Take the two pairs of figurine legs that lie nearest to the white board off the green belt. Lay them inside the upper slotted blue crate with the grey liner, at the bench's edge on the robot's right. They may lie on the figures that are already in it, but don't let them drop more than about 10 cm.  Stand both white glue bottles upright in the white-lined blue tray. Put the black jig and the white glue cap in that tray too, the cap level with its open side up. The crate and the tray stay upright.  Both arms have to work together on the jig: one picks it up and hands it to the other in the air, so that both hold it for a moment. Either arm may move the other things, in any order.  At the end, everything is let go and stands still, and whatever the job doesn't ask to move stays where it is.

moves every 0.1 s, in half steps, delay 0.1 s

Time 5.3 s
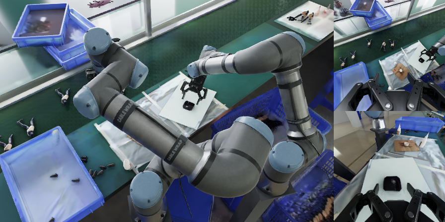C549 R535769495466571438413500549087 L448670436490589545597499524087

hold
hold
R500496502
R500496502
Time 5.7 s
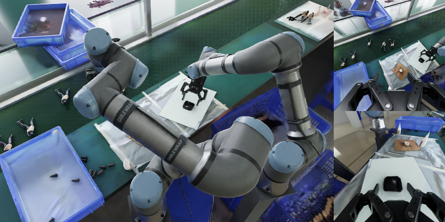C549 R535769495466571438413500549087 L448670436490589545597499524087

R500496502
R500496502
R499496504
R500496502
hold
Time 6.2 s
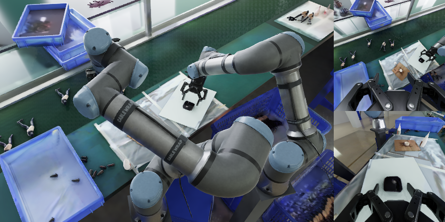C549 R535769495466571438413500549087 L448670436490589545597499524087

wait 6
R498510498500500500492
R497516497500500500492
R497516497500500500492
R497518495
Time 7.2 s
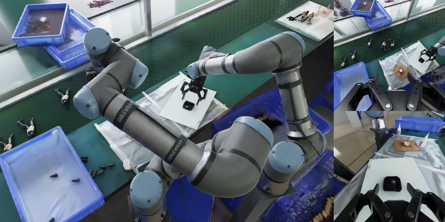C549 R535769495466571439413500549083 L448670436490589545597499524087

R497516495
R497514495
R497510495
R497508495498500500460
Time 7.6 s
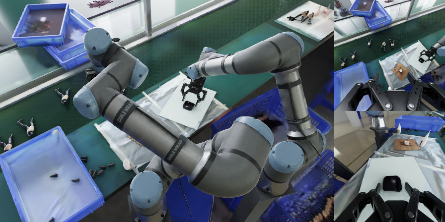C549 R534770495466571439413500549079 L448670436490589545597499524087

R499506496498500500460
R499504496498500500460
R498504498
R500502498498500500460
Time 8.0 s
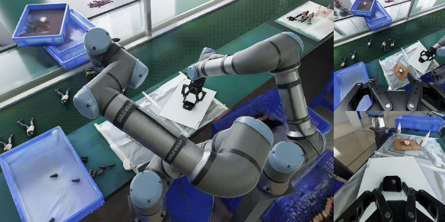C549 R534771495465571439413500549061 L448670436490589545597499524087

R500502498500500500460
R500502498500500500460
R500502498500500500460
R500490498
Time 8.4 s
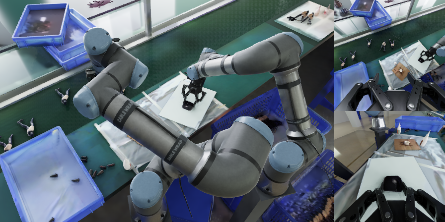C549 R534771495465571438413500549058 L448670436490589545597499524087

R500478498
R500466498
R500454500
R500448502
R499458504
R499470504
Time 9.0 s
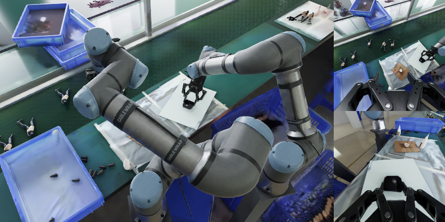C549 R534767494466570438413500549058 L448670436490589545597499524087

R499480504
R499488504
R499492504
R500496502
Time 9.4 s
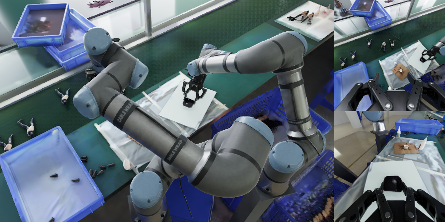C549 R534764494466571438413500549058 L448670436490589545597499524087

hold
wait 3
R485474495500502500490
R446402474500506498490
R404308443500512498490
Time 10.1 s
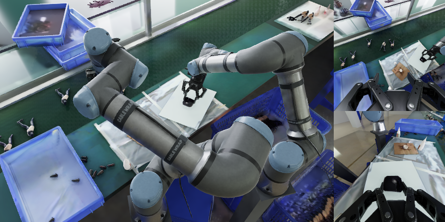C549 R534763495465571439413500549058 L448670436490589545597499524087

R409320446500510498490
R391262415500512500490
R420318432500510500490
R419296411498510502490
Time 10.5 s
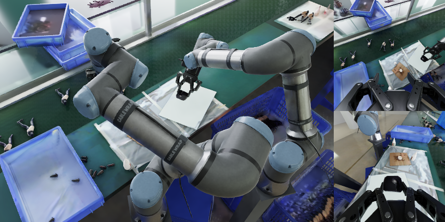C549 R523741488463571440415500553058 L448670436490589545597499524087

R434320416498510502490
R451364434498506502490
R469410454
R483450474
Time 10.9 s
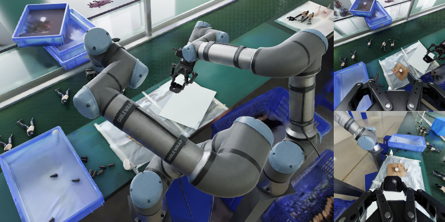C549 R515720479460571442417500556058 L448670436490589545597499524087

R491474486
R495486493
R497492495
R498496498
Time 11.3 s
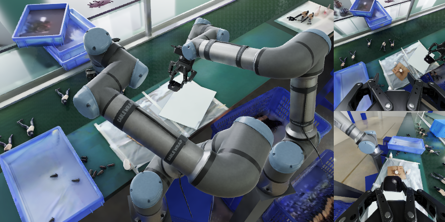C549 R513715477460571442417500556058 L448670436490589545597499524087

hold
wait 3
L502506509502504500500
L512520531504512501500
L529544565508526500500
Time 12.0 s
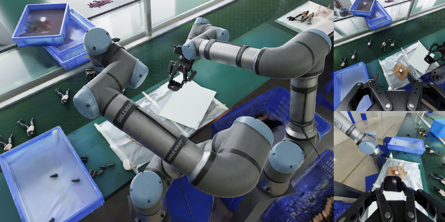C549 R513715477460570441417500556058 L448670436490589545597499524087

L556572602515542499500
L590600634521558498500
L629624652525570497500
L671640655529580498500
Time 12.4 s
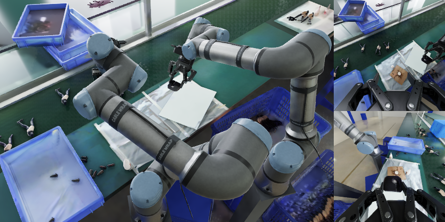C549 R513715477460570441417500556058 L453677447497586551600498509087

L645612617523564499500
L675616601523566497500
L695618581524568495500
L718622563526572495500
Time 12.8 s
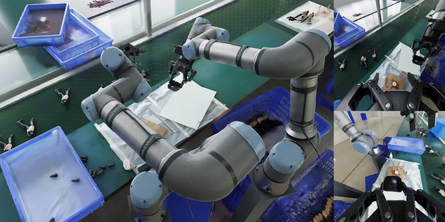C549 R513715477460571441417500556058 L475693465516579559597498476087

L675596541520556494500
L673588523519552496500
L652572506515544495500
L625558500513536497500
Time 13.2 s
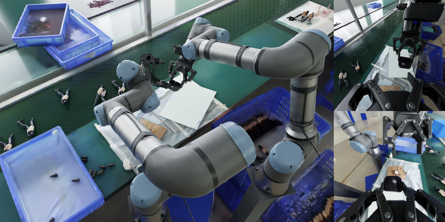C549 R513715477460571441417500556058 L495704470531574560589499455087

L589540496509526496500
L554524497505516497500
L529514498502508498500
L515508499
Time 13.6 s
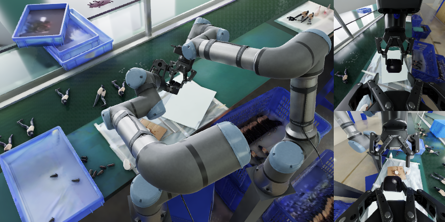C549 R513715477460571441417500556058 L506710470539571558583500444087

L506504499
L504502499
hold
hold
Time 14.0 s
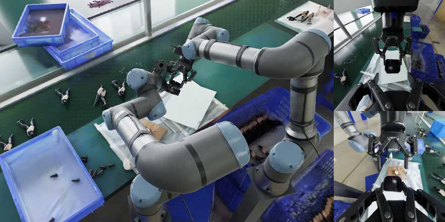C549 R513715477460571441417500556058 L508710469540571558582500443087

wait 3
L503506505500500500492
L506512509500500500492
L510516512500500500492
L509518514
L509518514
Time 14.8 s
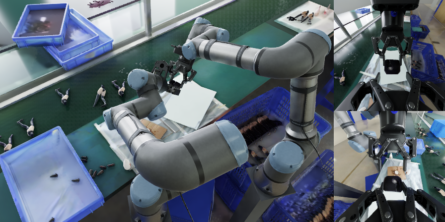C549 R513715477460570441417500556058 L509712470540571558582500443080

L510518512
L510516512
L510516512
L508514510
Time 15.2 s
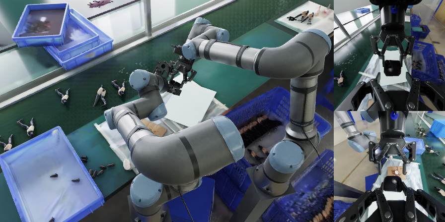C549 R513715477460570441417500556058 L510714472540571558582500443079

L506512509
L507512508
L505510507
L505510507
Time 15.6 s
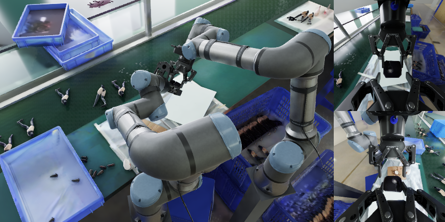C549 R513715477460570441417500556058 L511715473540571558582500443079

L505508507
L505508505
L503506505
L503506505
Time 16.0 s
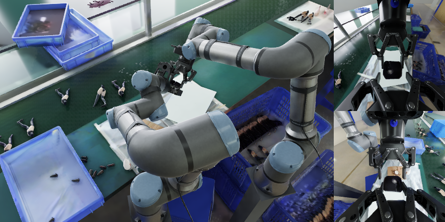C549 R513715477460570441417500556058 L511716474540571558582500443079

L503506505
L503506505
L503506505
L503506505
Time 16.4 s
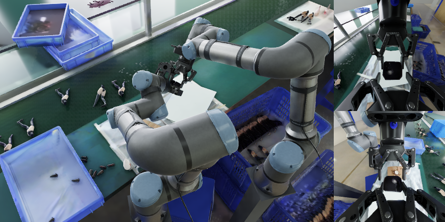C549 R513715477460570441417500556058 L512717474540571558582500443079

L503506505
L503506505
L503506505
L502504502500500500460
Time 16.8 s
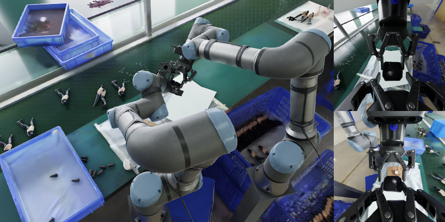C549 R513715477460570441417500556058 L512717475540571558582500443079

L502504502500500500460
L500502502500500500460
hold
L500502500500500500460
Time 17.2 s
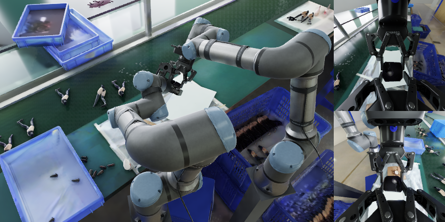C549 R513715477460571441417500556058 L512718475540571558583500444063

L502500500500500500460
L502500498500500500460
L502500498500500500460
hold
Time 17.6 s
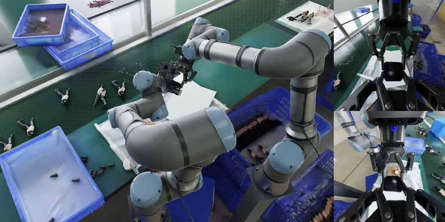C549 R513715477460571441417500556058 L512718475540571558583500444060

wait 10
R498498500500500500524
R498498500500500500524
R498498500500500500524
R498498500500500500524
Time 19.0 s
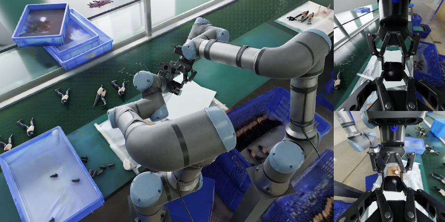C549 R513715477460571441417500556061 L512718475540571558583500444060

R503490507500500500516
R507482514
R514474521
R517470526
